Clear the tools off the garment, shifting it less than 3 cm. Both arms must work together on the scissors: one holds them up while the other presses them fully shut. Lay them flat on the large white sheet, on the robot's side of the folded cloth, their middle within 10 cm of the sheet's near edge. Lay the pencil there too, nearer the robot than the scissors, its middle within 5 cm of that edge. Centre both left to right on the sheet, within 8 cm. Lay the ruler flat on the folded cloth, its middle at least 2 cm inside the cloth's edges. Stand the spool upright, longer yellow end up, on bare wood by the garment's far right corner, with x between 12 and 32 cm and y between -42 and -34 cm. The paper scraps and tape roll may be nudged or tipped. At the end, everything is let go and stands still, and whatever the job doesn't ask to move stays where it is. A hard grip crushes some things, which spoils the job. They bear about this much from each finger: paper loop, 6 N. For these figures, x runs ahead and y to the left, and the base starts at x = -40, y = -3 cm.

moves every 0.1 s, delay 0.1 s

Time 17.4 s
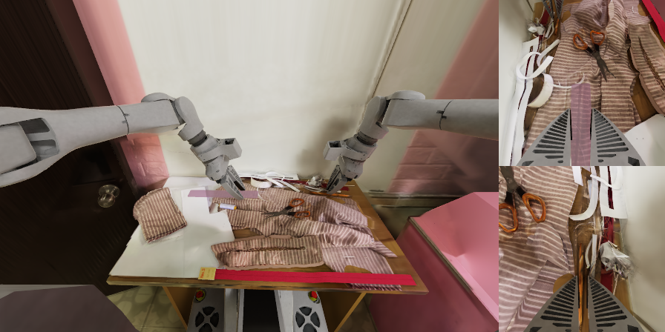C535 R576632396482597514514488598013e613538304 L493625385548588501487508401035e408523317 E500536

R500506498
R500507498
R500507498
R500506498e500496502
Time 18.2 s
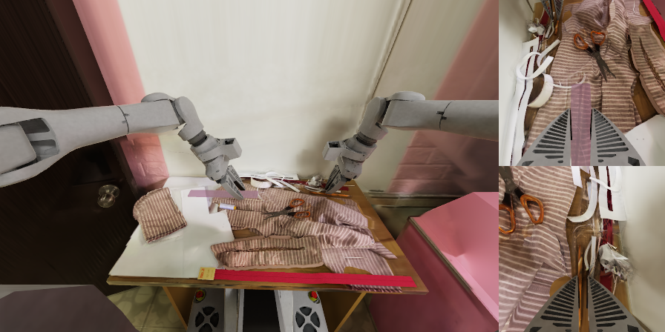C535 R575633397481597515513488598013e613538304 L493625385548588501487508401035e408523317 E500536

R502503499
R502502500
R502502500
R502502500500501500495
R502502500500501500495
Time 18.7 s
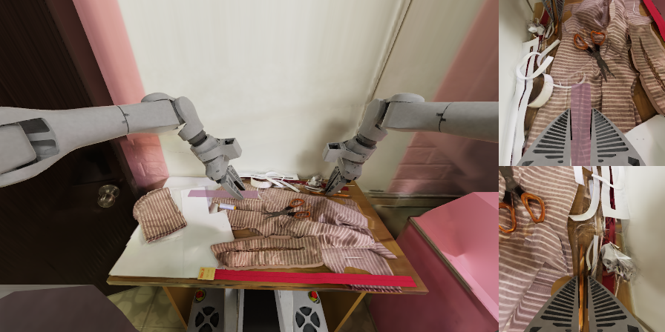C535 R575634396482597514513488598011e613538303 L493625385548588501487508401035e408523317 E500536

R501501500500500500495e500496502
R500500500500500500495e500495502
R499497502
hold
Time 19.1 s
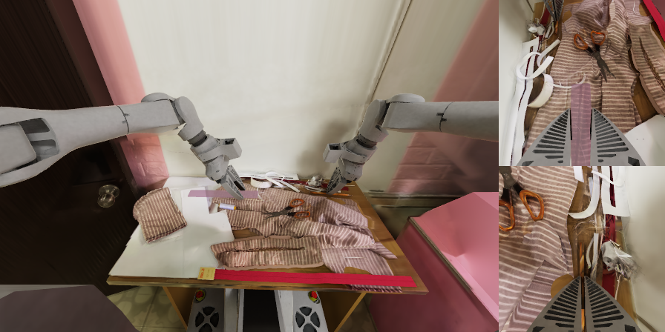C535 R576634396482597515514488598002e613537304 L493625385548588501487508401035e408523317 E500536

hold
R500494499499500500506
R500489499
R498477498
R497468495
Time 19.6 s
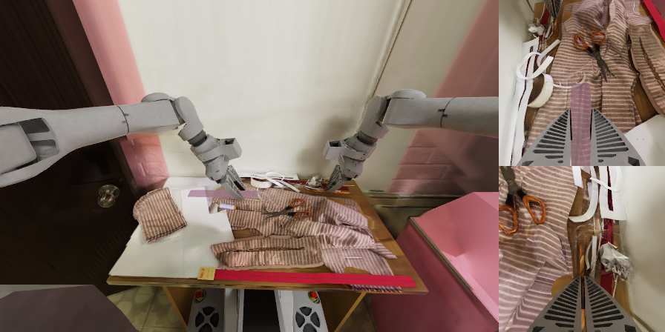C535 R575629396482597514513489598002e614535304 L493625385548588501487508401035e408523317 E500536

R488462489
R479461484
R485476489
R496491497
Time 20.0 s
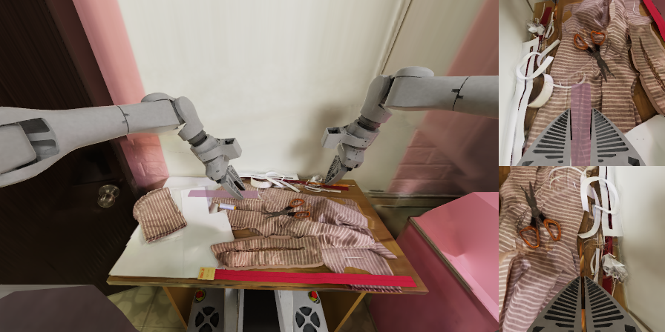C535 R569616391482597514513488598002e616530303 L493625385548588501487508401035e408523317 E500536

hold
hold
hold
hold
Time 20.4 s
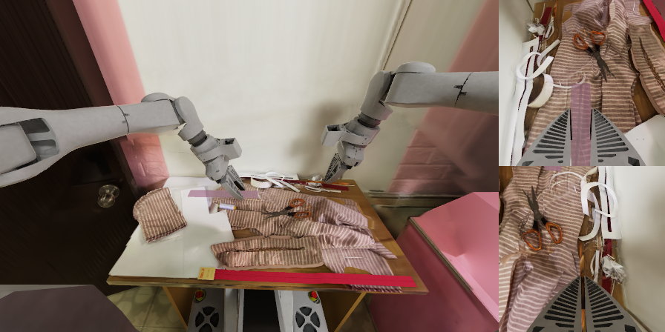C535 R569616391482597514513488598002e616530303 L493625385548588501487508401035e408523316 E500536

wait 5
R487501493 L488491500
R474501487 L476482501
R469500486500499501500 L472478503
R468499486 L470481503
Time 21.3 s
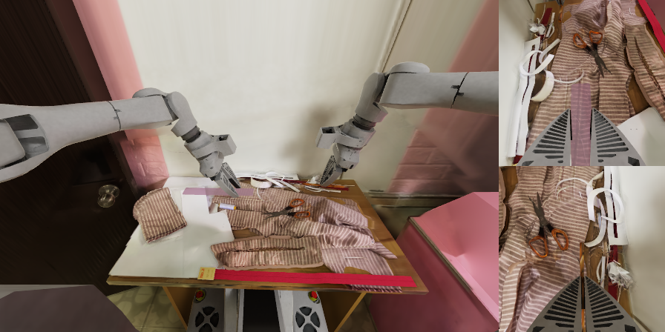C535 R563616387482597513514489598002e616529303 L487621385548588500487507401035e405521315 E500536

R467500485 L468484502500499500500
R468500485500499501500 L468486503
R468501485 L473491503500492501500e487486489
R468501485500499501500 L478495503499487501500e486487487
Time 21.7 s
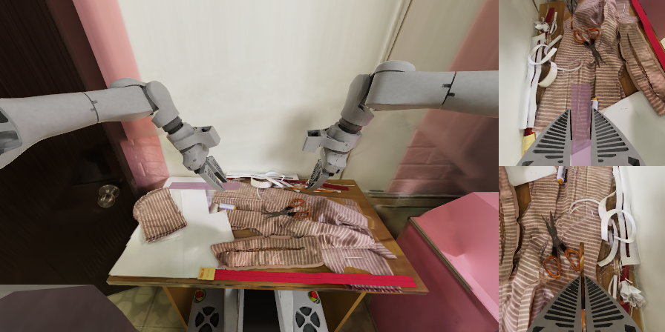C535 R549616380480597513513489599002e613530305 L475615385548588502491507401035e399517310 E500536

R468501485 L479495503499487501500
R468501485499499501500 L478497503499487501500
R466501484 L477499502499486501500
R468501485 L477500501499486501500
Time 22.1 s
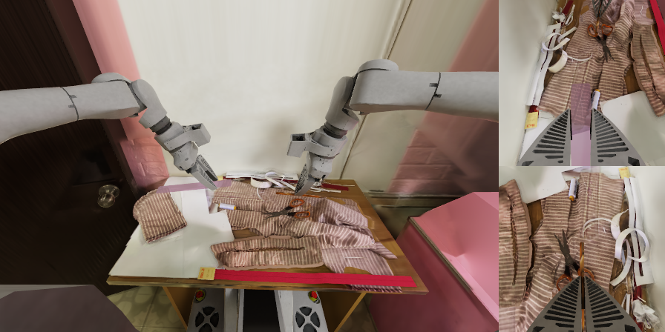C535 R537616375479597512513491599002e610532308 L469613386546588508507505400035e395514306 E500536

R468501484500498501500 L476502500499486501500
R467501483 L475503500498486501500
R468501484 L476504499498487501500
R467502483 L476504500498486501500
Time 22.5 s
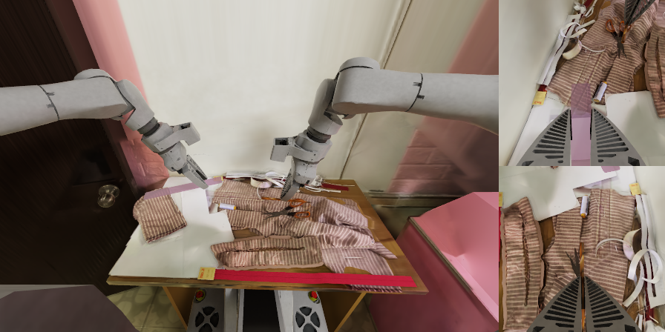C535 R525616369478597512511491599002e604534312 L460613387543589515526504403035e391513300 E500536

R466502483499499501500e480503512 L475505499498486501500
R467502482e480502511 L475505499498487501500
R469499488 L476504499498486501500
R466499486500499501500 L475504499498486501500
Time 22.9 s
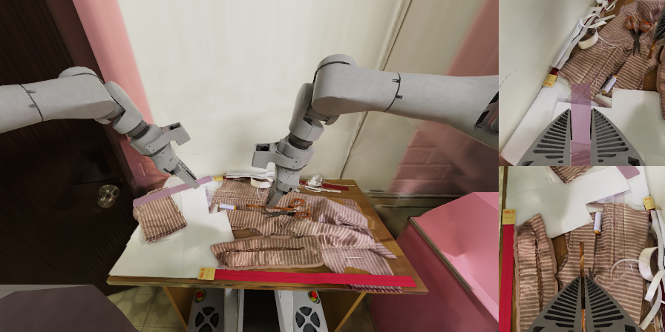C535 R512616361477597510511492599002e597535317 L452614388539589522543503410035e388513296 E500536

R468499488 L475505498498487501500
R469499489 L476505498498487501500
R467498489501499501500 L476505498498486501500
R468497490 L476506498498486501500
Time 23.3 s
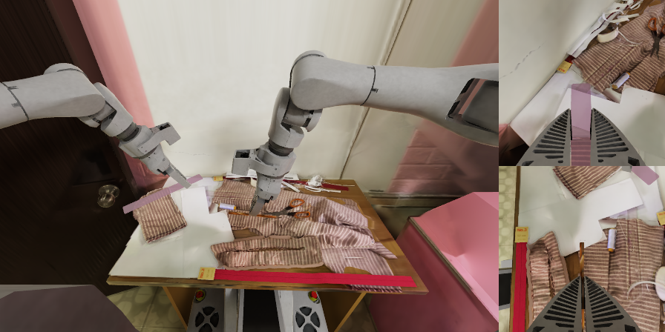C535 R499617355476597509510493599002e588533321 L443614389534590527560501420035e386513293 E500536

R468499488e477493509 L478506497498487502500
R467499488500499501500 L480507497498487502500
R465497489 L483507497498487501500
R464498486 L483514496498491501500
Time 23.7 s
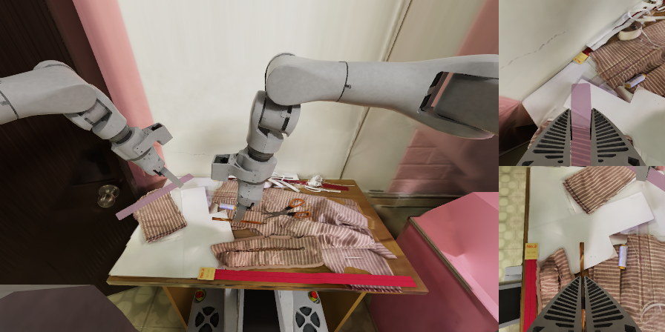C535 R487616349475597508509494599002e578531325 L436615389528591532574501432035e385513290 E500536

R465500484500499501500e473495505 L483520497498496501500
R467499486e476491504 L486521497499497500500
R465497489501499502500 L491518498
R463498488 L495517498
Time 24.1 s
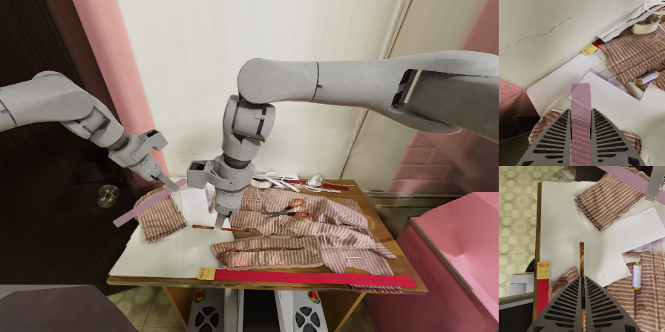C535 R475617342475596507508495600002e568530326 L431620389525591533578501437035e384515290 E500536

R465499486 L498515498
R465500485500499502500e475485501 L498512498
R464500484e475481501 L498510498
R463494488 L498509499
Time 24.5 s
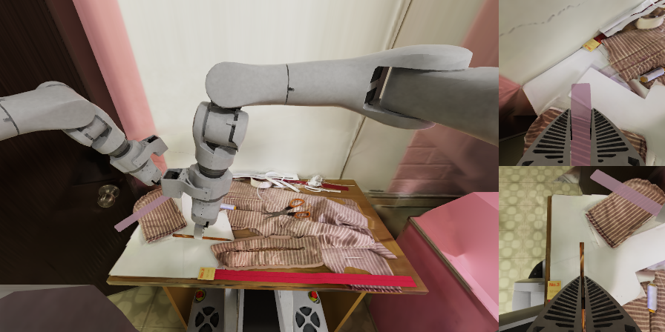C535 R460617335473596506507496600002e556528327 L431625389526591532578500438035e384516290 E500536

R464497488500499502500 L498507499
R464499485 L498505499
R465500485e472486495 L497505499
R465504484500499502500e473486494 L497505499499500501515
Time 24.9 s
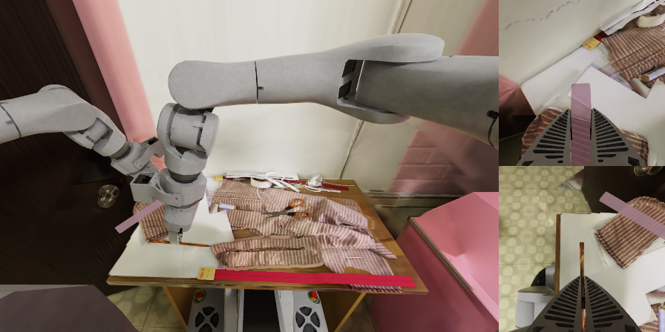C535 R449617330473596505507496600002e547525325 L431626389526591532578500438035e384517290 E500536

R462504488501499503500 L497504499499500501515
R469506488 L498503499499500501510
R481518491 L497502499
R489531496 L497501499
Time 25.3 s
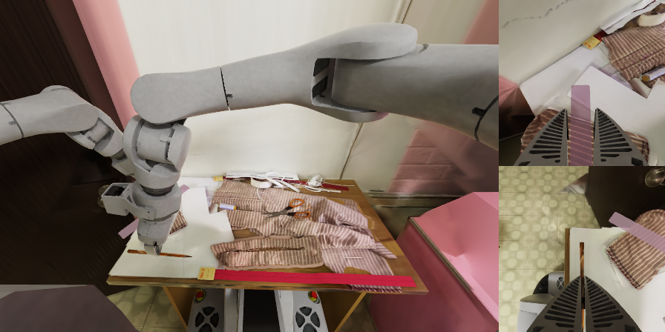C535 R438620325471596505506496600002e538524323 L431627389525591532578500438048e385517290 E500536

R493523498 L498500499
R494515497 L499495499
R495515500 L499489500
R496513500 L500477500
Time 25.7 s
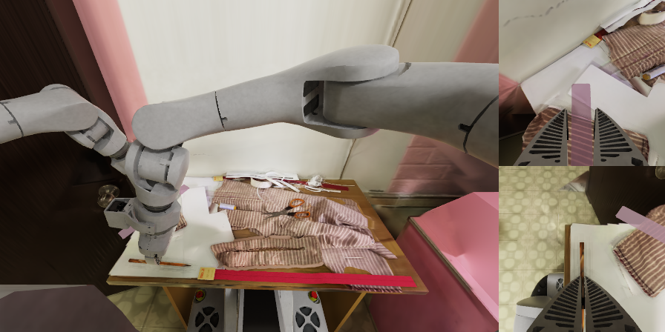C535 R437630325471596505506496600002e536529321 L430625388525592531578500438048e384516290 E500536

R496509499 L500466502
R496505500 L501461502
R496503501 L501461501
R497502501500500501516 L501476501
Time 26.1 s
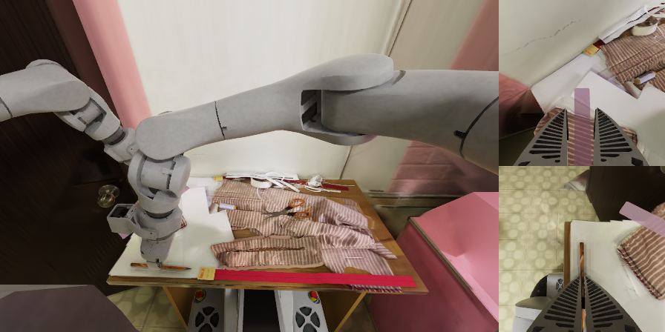C535 R437632324471596505506496600002e536531321 L430614388524592531578500438048e384513289 E500536

R497501501500500501516 L501490501
R497500501500500501510 L501498500
R497500501
R497500501
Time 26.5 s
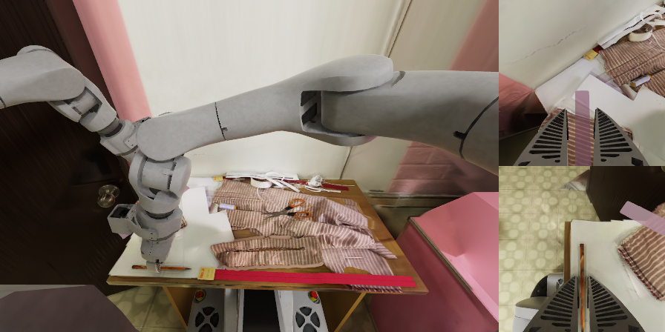C535 R436632324471596505505497600016e536531321 L430610389524592531578500438049e384511289 E500536

R498500501
hold
hold
R499499500
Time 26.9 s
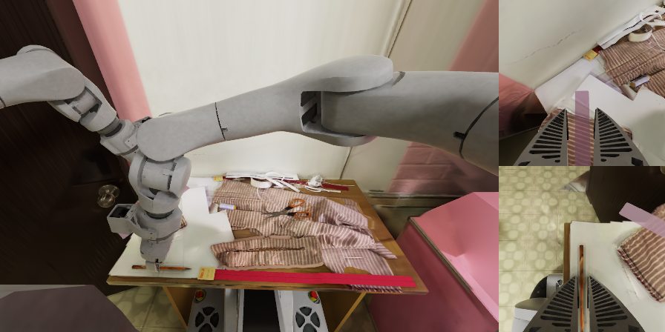C535 R436632324470595505505496600016e536531321 L430610389525592531578500438049e384511289 E500536

R501485502
R503470504
R505464506
R513476516501501504505
R520487526502501509505
